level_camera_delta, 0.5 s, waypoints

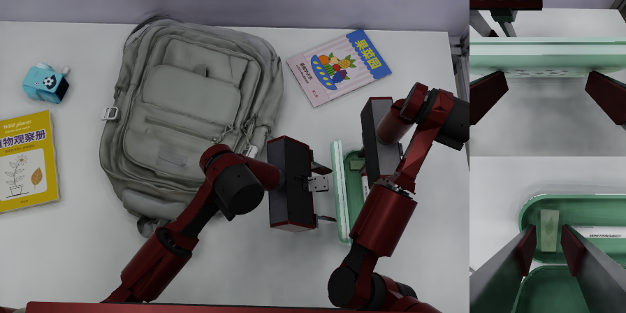R 277 938 334, 0 100 1, 1 1 -100, 29. L 177 891 248, 71 71 1, 1 1 -100, 92. Camera 969, 0 94 35, 100 0 0

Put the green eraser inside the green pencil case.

R511454489501501500499 L500500500500500500499
